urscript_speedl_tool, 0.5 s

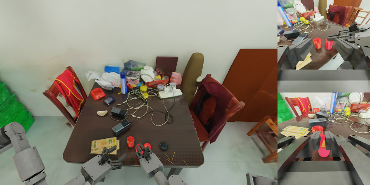R 0 805 372, -39 43 81, 90 1 43, 11. L -107 728 309, 57 45 69, 77 0 -64, 60. Base. Camera 900, 0 68 73, 100 0 0

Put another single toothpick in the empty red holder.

speedl(in_tool([0.024, 0.012, -0.013, -0.06, -0.03, 0.07]), a=5) # right
rq_move(212) # right
speedl(in_tool([0.000, 0.000, 0.000, 0.00, 0.00, 0.00]), a=5) # left
rq_move(43) # left
set_base([0.000, 0.000, 0.000])
